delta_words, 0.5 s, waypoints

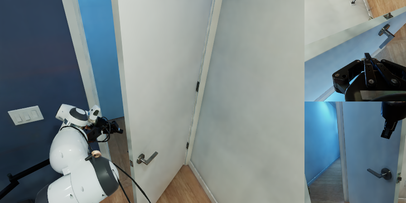R -178 769 753, 78 60 19, -63 75 21, 1. Camera 1923, 0 59 80, 100 0 0

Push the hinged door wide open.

R left 2 down 5 away 8 tipnear 2 close 1
